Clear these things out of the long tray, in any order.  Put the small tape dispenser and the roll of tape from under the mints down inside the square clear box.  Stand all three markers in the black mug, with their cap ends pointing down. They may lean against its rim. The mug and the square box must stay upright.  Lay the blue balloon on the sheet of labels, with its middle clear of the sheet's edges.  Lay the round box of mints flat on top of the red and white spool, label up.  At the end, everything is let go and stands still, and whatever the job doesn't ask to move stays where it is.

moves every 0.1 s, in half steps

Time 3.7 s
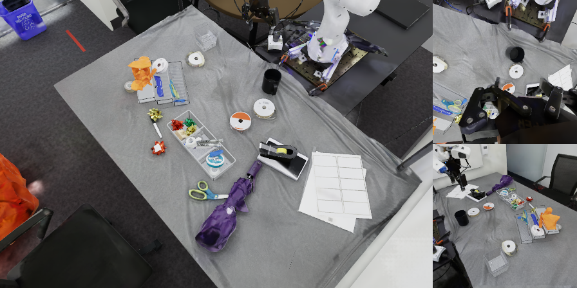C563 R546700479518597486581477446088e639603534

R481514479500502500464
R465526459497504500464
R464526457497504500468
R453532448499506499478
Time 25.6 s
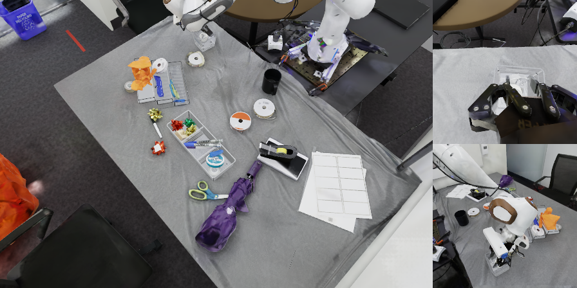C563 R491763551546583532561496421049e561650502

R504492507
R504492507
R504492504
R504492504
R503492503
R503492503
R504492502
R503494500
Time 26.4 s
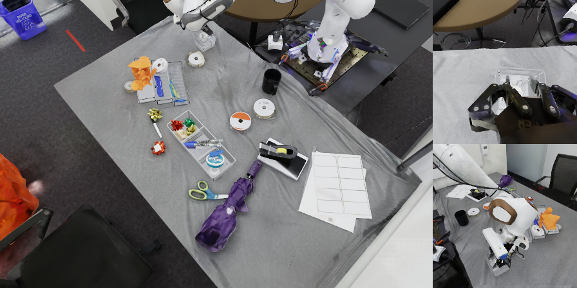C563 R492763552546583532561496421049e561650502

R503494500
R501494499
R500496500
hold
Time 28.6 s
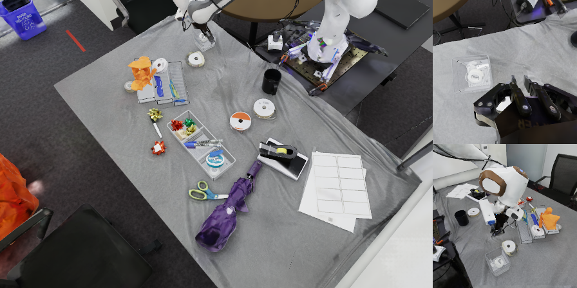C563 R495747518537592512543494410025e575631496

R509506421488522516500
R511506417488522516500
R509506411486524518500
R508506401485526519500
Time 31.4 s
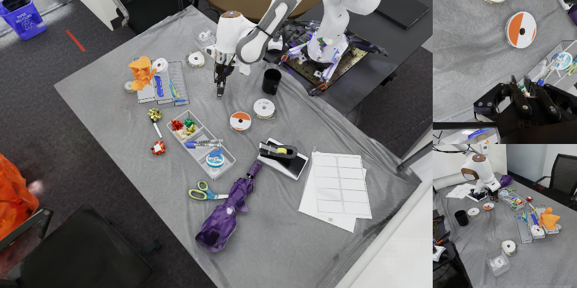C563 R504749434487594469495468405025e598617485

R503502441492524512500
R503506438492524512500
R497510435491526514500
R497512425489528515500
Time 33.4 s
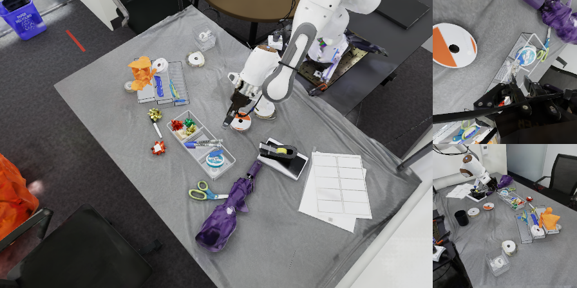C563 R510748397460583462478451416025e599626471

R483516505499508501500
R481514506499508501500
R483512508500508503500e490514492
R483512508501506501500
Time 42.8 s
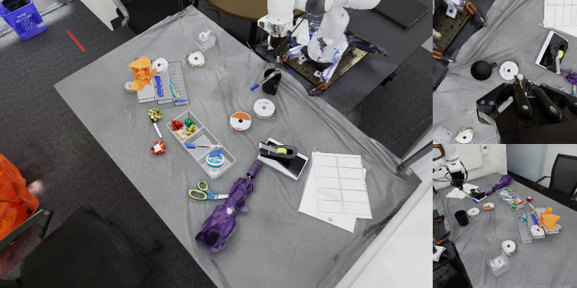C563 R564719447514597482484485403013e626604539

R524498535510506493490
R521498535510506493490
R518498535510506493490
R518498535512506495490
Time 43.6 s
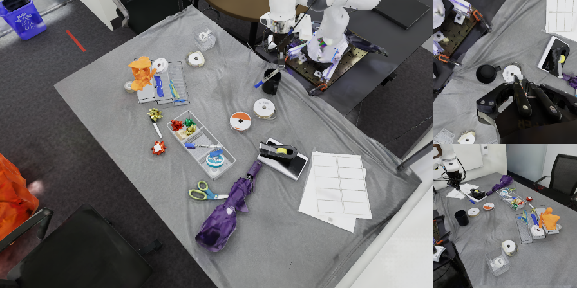C563 R567718450517597483484486402013e628605543

R506506522510508499490
R506506522510508499490
R505504517507506499490
R502502511504506499490
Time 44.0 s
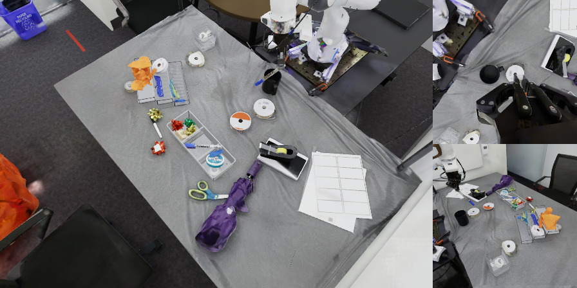C563 R568718452517598487482490402013e629605544

R501500504
hold
hold
hold
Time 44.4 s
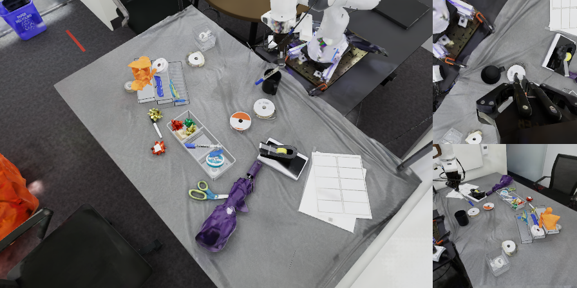C563 R568718453517598487481490402013e629605545

hold
R519494521503496494490
R540488542506494489490
R542484543505494487490
R549478550504492486490
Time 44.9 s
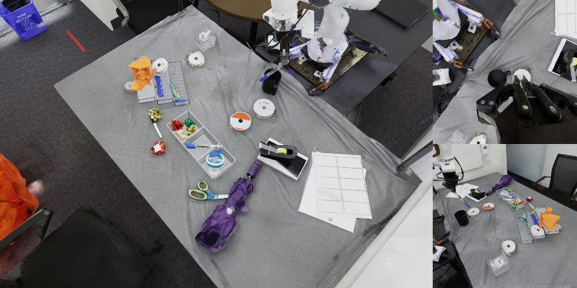C563 R573717458522597491482495402013e631607547

R557476557504492486490
R565476563505490485490
R551480548501490489490
R539514537500492492490
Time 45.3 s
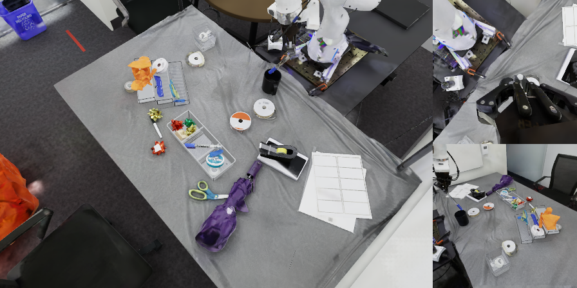C563 R581714466530595496484501401013e635609554

R530546530499492493490
R515572522499492496490
R498580510497492497490
R483574502496494498490
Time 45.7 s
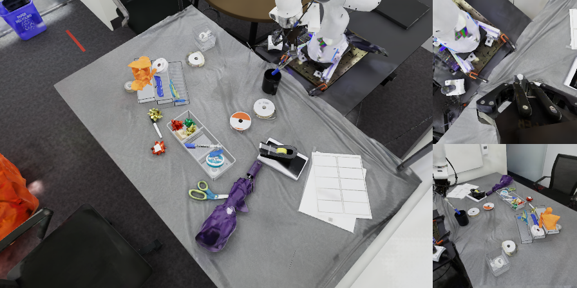C563 R585721470532595497485502401013e637610554

R476568500497494500490
R475558499
R478550496e462482456
R480542493e465486462
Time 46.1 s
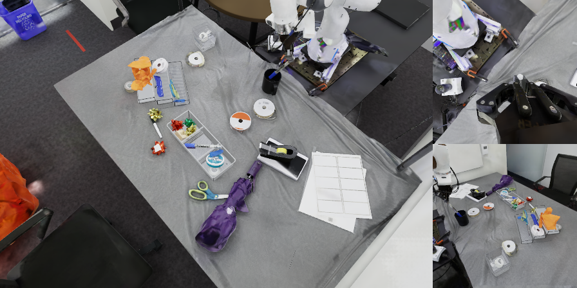C563 R583729471532595497485502401013e633607549

R485532492
R486528494
R488528492
R488528492
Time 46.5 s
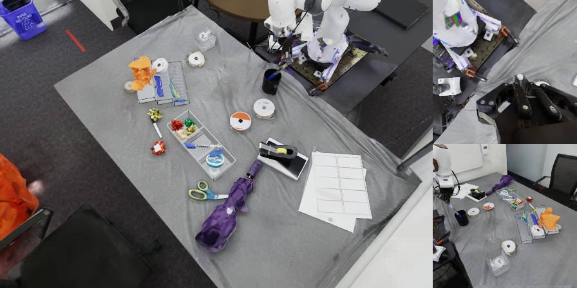C563 R582732471533595497486502401013e631606546

R488530492
R489528494
R489522494
R490516492
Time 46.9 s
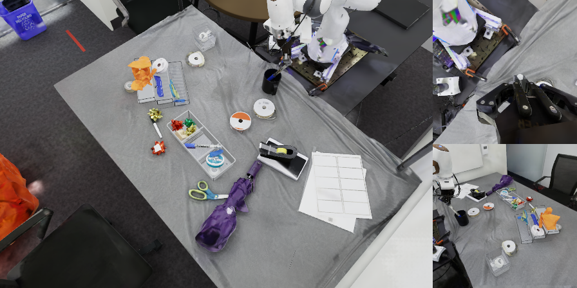C563 R581735471532595498486503401013e629605544

R491512490
R491510490494496500490
R491510490494498500490
R493508493
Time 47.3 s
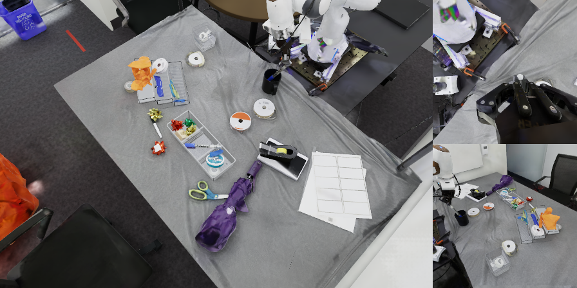C563 R581736471532595497487501401013e629605544

R496504493
R497502494
R497498497
R496498498
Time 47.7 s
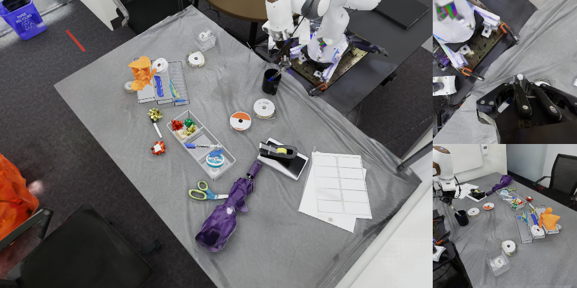C563 R581737470532594496487500401013e628605542

R497496500
hold
hold
hold
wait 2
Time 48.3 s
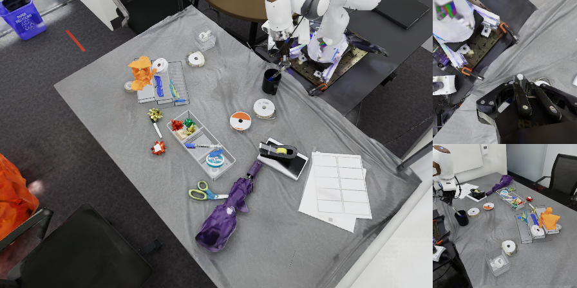C563 R580736470532595496487500401013e628605542

R501498501500500500514
R501498501500500500512
R501498501500500500512
hold
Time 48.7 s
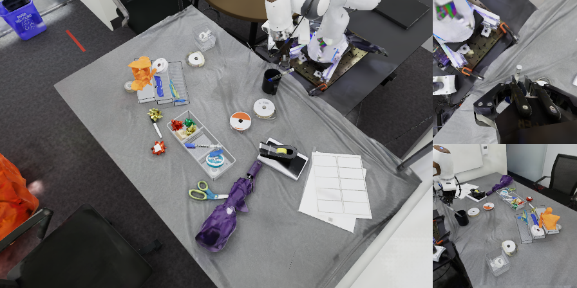C563 R580736470532595496487500401025e628605542

hold
hold
hold
hold
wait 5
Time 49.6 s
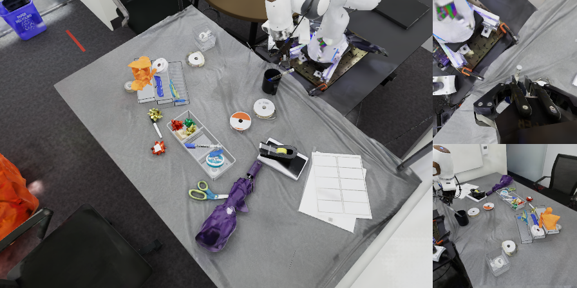C563 R580736470532594496487500401025e628605543

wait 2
R494472503
R487442504
R475406493503500503500
R467382484503500506500
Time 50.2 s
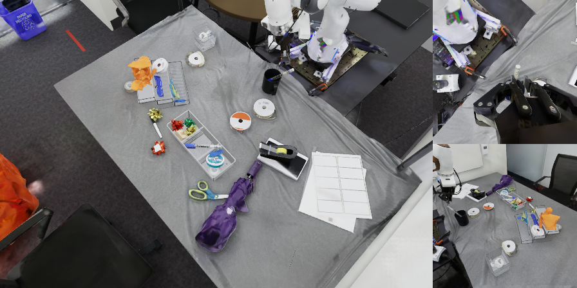C563 R579730470534594496488500401025e630606546

R454416464504500510500
R445460445508500515500
R439502436511500515500
R456520445512500511500
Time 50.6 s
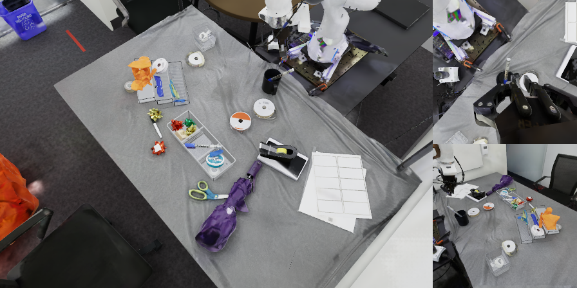C563 R572719464528596496489499401025e630606546

R449532438514500512500
R441536429512500513500
R433538417511500515500
R447532432511500512500
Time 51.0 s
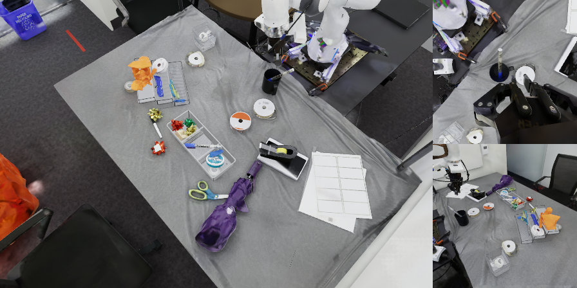C563 R566721458523597499490502401025e626603536

R442534431511500512500
R438536426509500513500
R430538417509500516500
R444532432508500512500
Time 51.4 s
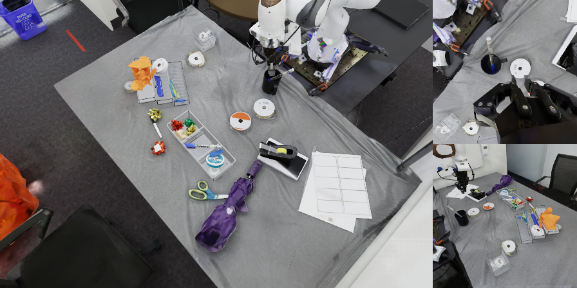C563 R558725448517598504490505401025e621602521

R442536431509498513500
R440538425508498515500
R432538416508496515500
R447534429506496513500
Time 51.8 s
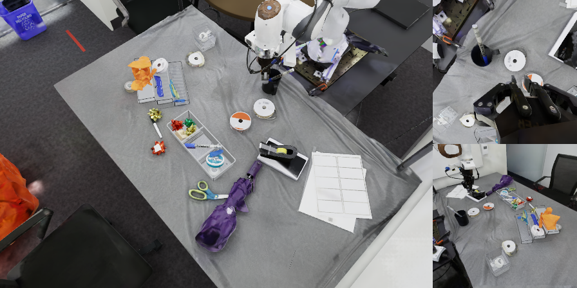C563 R551727440512599507489508401025e619603508

R443538428506494513500
R439540423508494515500
R432540416508494515500
R447536429506494513500
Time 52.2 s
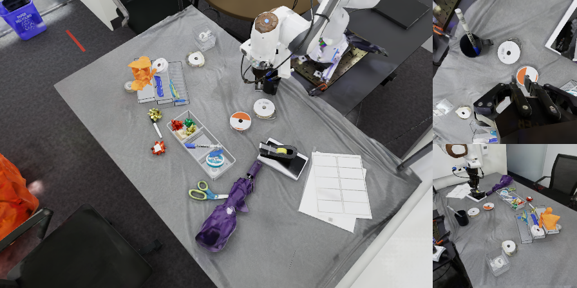C563 R544730433507599510489510401025e618605497

R444538427506494513500
R440540422508494515500
R433542412506494516500
R447538427504494513500e480546418
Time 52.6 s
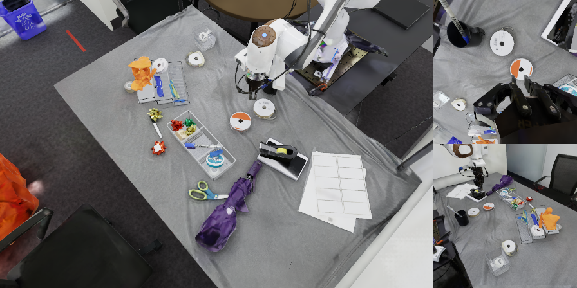C563 R536733424500599513490513401025e616610484

R444542424505494514500e477552418
R440542422505496514500
R430542417506498516500
R445536431506498513500
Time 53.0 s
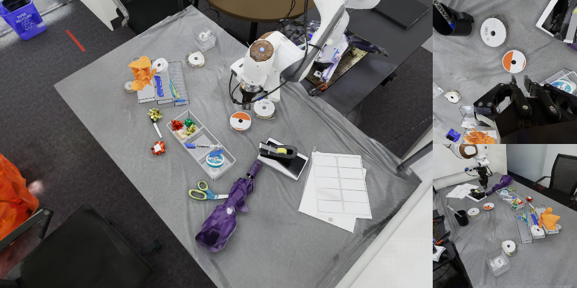C563 R530736416495599515492515401025e613615476

R444540427506498513500
R443542422506498513500
R436544415508500515500
R451540431508500512500
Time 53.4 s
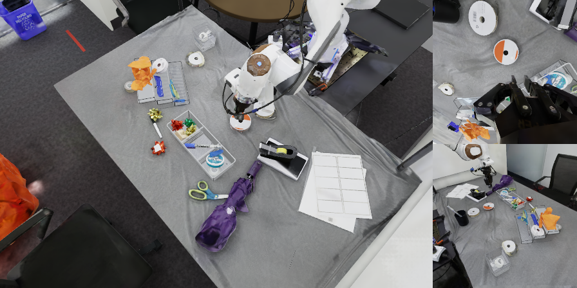C563 R521739407488598518492517402025e610623467

R451542428508500512500
R447544424508500512500
R440544416508498515500
R454540431508500512500
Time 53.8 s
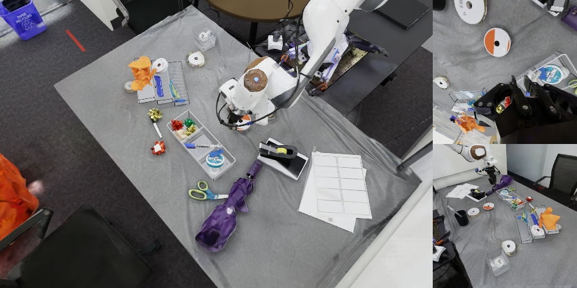C563 R514742398482596520492519402025e608632459

R451542428508498512500
R451542428508498512500
R450540427506498513500
R454540431506498513500
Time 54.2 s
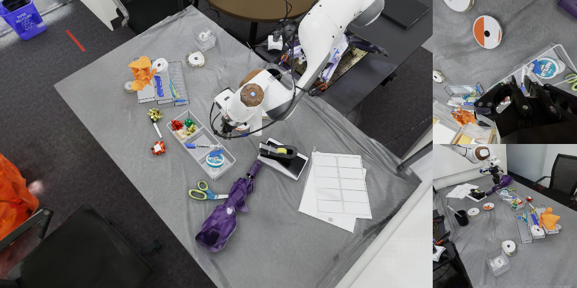C563 R508744392478595522492521403025e605640454

R467536446505498509500
R474534451505498509500
R478532455504500507500
R481528458504500507500
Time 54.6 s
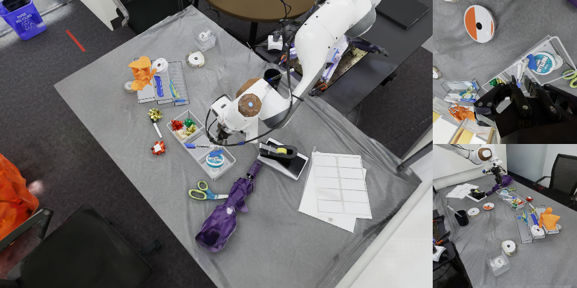C563 R503746386474594524491523403025e602648451

R483528461504500507500
R486528464503498506500
R488528465503498506500
R489528467503498506500
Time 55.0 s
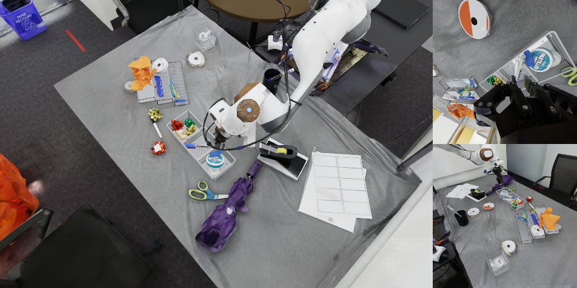C563 R500747384473593525491523403025e600652450

R489528467503498506500
R494526470
R498526474
R502524479
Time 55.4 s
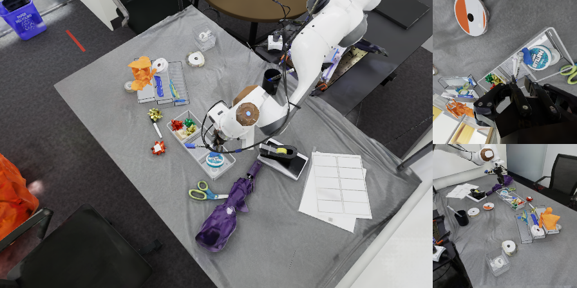C563 R499748382471592525491524403025e599656449

R505522482
R506522483
R505520485
R503514489
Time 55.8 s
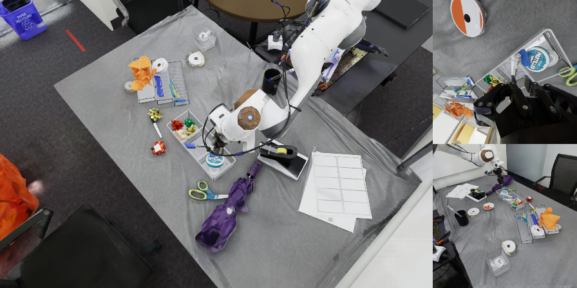C563 R499750380470592526491524403025e598658448

R500506494
hold
hold
R501496501
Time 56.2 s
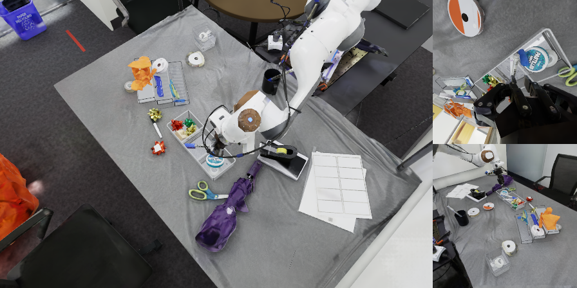C563 R499751379470592526491524403025e598659448

hold
R504500502
R504500502
hold
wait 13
